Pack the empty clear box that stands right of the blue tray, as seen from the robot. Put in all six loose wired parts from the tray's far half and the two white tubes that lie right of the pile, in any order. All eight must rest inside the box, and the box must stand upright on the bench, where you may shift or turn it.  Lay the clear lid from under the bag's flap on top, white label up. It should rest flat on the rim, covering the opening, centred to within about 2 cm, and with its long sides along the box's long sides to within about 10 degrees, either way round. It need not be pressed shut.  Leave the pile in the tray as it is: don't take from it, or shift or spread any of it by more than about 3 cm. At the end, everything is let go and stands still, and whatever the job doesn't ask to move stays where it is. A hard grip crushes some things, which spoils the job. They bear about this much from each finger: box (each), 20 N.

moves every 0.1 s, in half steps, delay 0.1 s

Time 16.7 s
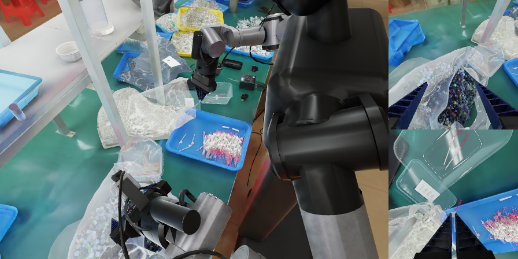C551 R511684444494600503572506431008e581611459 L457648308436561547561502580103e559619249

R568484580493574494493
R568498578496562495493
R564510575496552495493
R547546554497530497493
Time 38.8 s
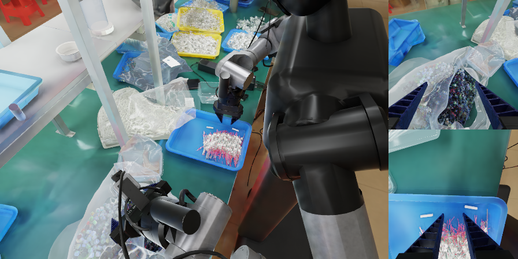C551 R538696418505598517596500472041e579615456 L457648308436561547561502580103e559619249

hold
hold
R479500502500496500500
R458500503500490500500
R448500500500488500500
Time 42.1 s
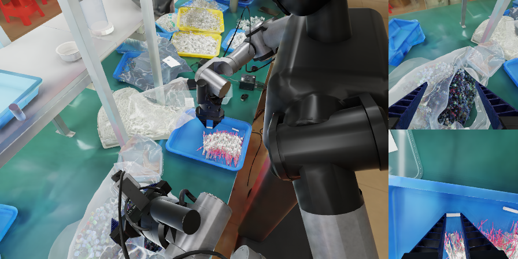C551 R519704418503598517599500483030e565616451 L457648308436561547561502580103e559619249

R502502499500498500493
R502500499500500500493
hold
R501474502
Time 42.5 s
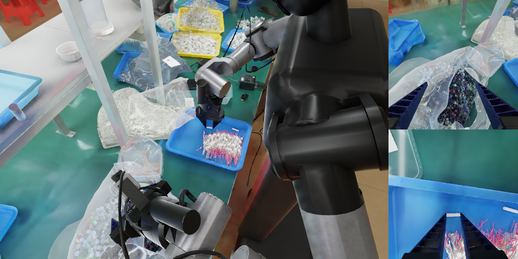C551 R519704418503598517599500483030e565616451 L457648308436561547561502580103e559619249

R500448506
R494422531
R498410551
R498430588
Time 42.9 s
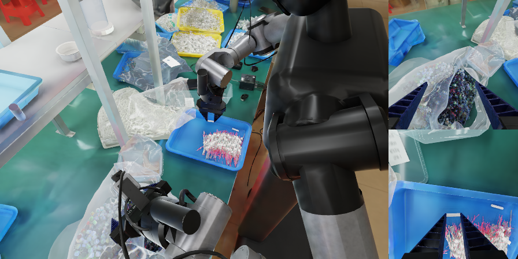C551 R520692422504598517599499483030e566610456 L457648308436561547561502580103e559619249

R499456611
R504472628
R505476630
R507488623
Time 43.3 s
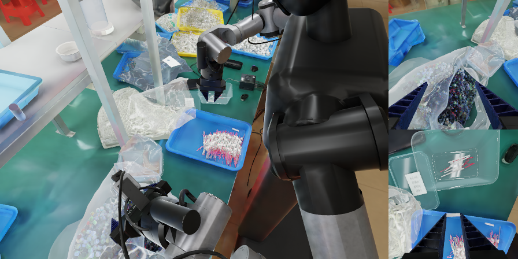C551 R521683445503599517599499485030e575599465 L457648308436561547561502580103e559619249

R505500615
R505538585
R502568560
R505576528
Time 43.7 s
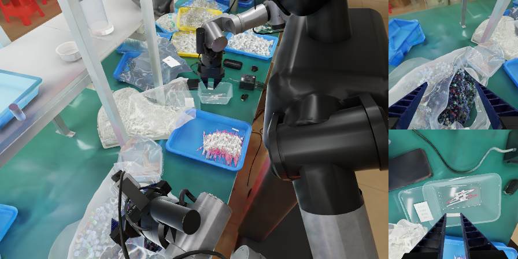C551 R522688465502598517599500484030e580594468 L457648308436561547561502580103e559619249

R505564517
R500536506500500500514
R501514502499500498511e501516493
R496502502500500500507e502510495
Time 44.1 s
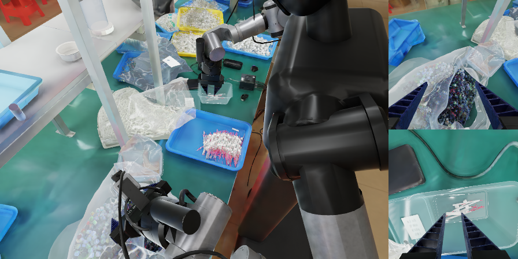C551 R523698468503598517599500484034e579600466 L457648308436561547561502580103e559619249

hold
hold
hold
hold
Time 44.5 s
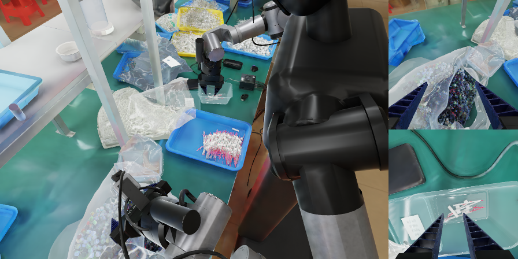C551 R522698468503598517599499484041e580600465 L457648308436561547561502580103e559619249

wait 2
R501472497
R504444494
R507422480
R512416462501502502500
R527446430499506503500
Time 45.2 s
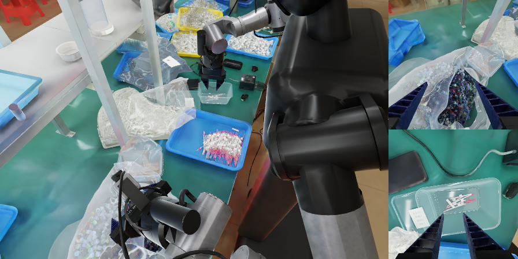C551 R524687465504598517598499482041e582596468 L457648308436561547561502580103e559619249

R543478406498510501500
R558502386499512498500
R559508382500514500500
R561514372497514499500e508556477
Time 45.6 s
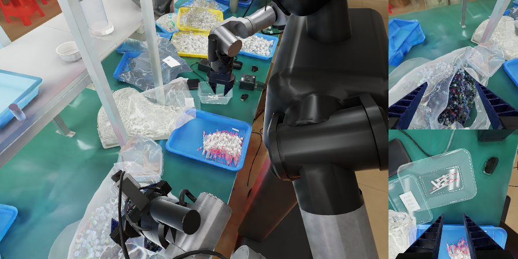C551 R533682447505598518596501471041e586596468 L457648308436561547561502580103e559619249

R562514376497514499500e501564471
R559534382496512500500
R554554392497510499500
R542556424
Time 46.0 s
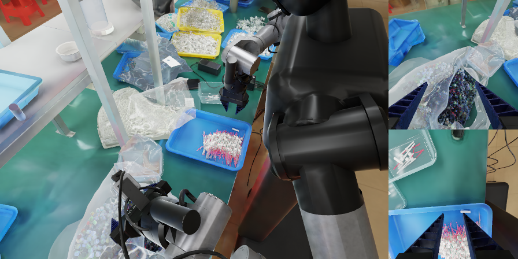C551 R545688423506598517592501460041e586608462 L457648308436561547561502580103e559619249

R527550452
R512530482e493508494
R507510491e491496504
hold
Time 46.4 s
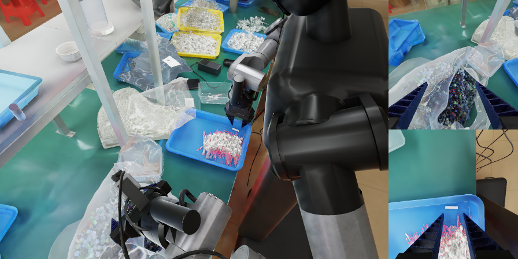C551 R550696414508598516591500459041e586615457 L457648308436561547561502580103e559619249

hold
hold
R500516500
R498530501
R497536499
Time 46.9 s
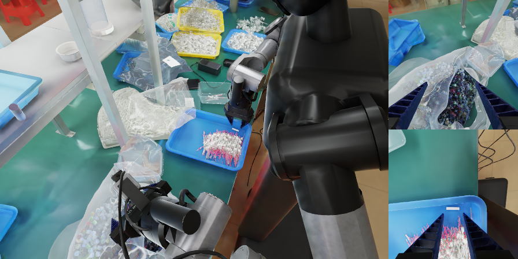C551 R549698414507598516591500459041e585615457 L457648308436561547561502580103e559619249

R497536499
R500524500
R502512499
R501504497500498500481
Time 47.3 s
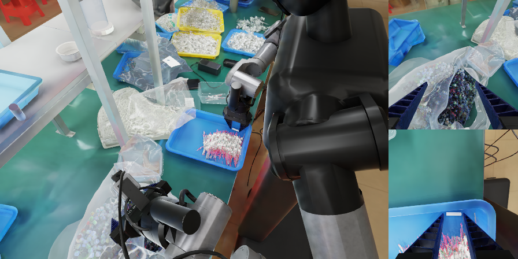C551 R549703415508598516591500459041e585617456 L457648308436561547561502580103e559619249

R501502497500498500481e492494506
R499500498498500501490e492492506
R498500501500500500493
R500500500500500500493
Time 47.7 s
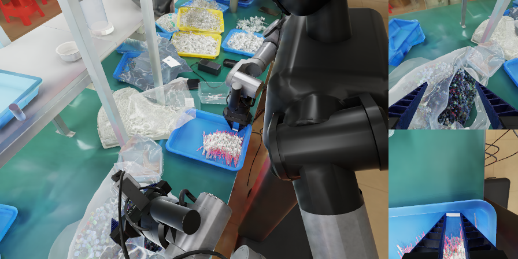C551 R549704414507598516591500459030e585616456 L457648308436561547561502580103e559619249

R499500498500500500493
hold
hold
R500470504
R499442507
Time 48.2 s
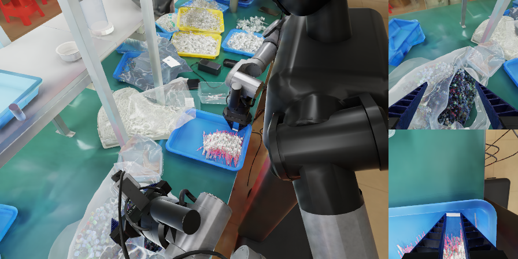C551 R549703415508598516591499459030e584615457 L457648308436561547561502580103e559619249

R485422532
R481414552
R467434592
R460460617
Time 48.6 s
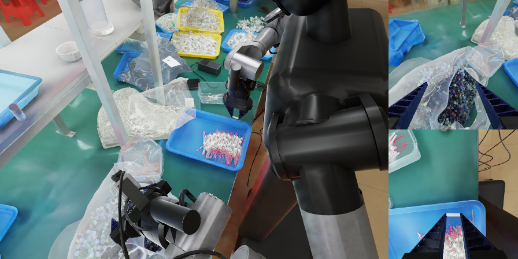C551 R547688423508598515591498460030e585605463 L457648308436561547561502580103e559619249

R457476635
R457480635
R460486632
R462492627
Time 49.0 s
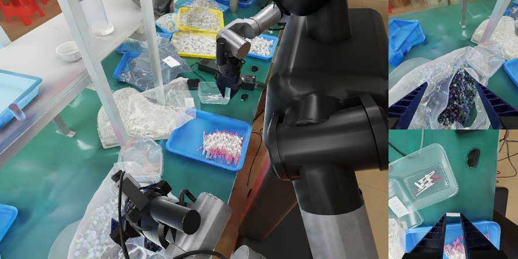C551 R539683449508599515592499461030e589591469 L457648308436561547561502580103e559619249

R473532596
R479566570
R495578530
R499570518
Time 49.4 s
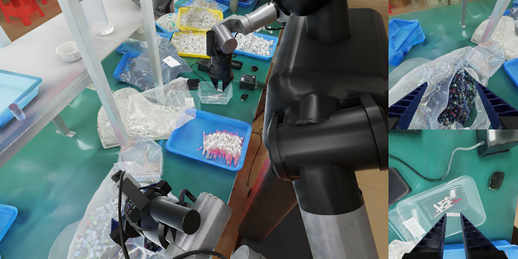C551 R533691466507598516592500460030e588592469 L457648308436561547561502580103e559619249

R502542504499500498514e499534487
R503516503500500500512e504518494
R499502503500502500507
hold
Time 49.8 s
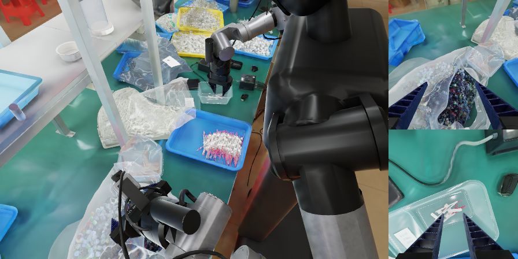C551 R534698468507598516591500459041e587597467 L457648308436561547561502580103e559619249

hold
hold
hold
R498476496
R496450495498498501500
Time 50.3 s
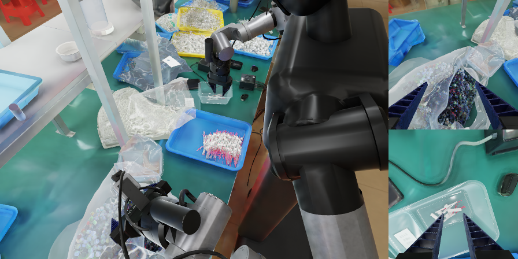C551 R534697467508598516591499459041e587597467 L457648308436561547561502580103e559619249

R482426488495484504475
R474418480493474503475
R453440461488466503487
R435464445486462504500
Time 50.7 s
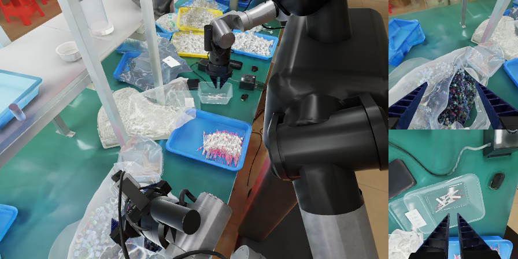C551 R530684464505599512596498472017e586591469 L457648308436561547561502580103e559619249

R425490430484462504500
R422506429484462504500
R437532440490476502500
R448552455496488500500e450556465
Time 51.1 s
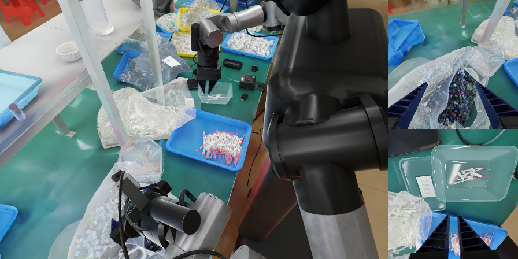C551 R515683450500600501600500499017e576596466 L457648308436561547561502580103e559619249

R471558473497494499500e470550469
R486552487
R498532501
R501512497
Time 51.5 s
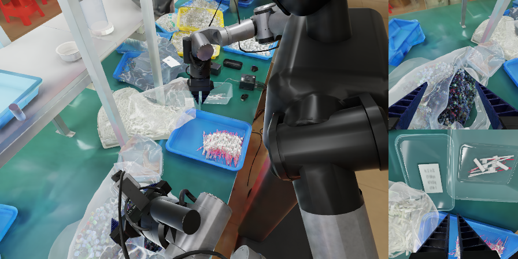C551 R509692445500600500600500503017e569604461 L457648308436561547561502580103e559619249

hold
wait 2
R501520502
R500540500
R504550500
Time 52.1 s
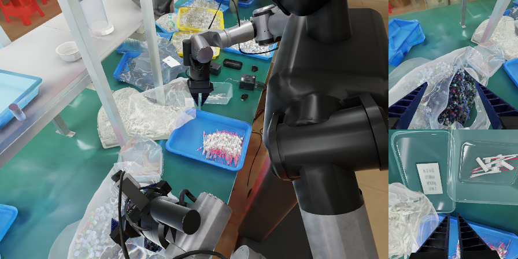C551 R508696444500600500600500503017e569606460 L457648308436561547561502580103e559619249

R504548500500502500500
R504532500
R504516500
R499504503500500500483
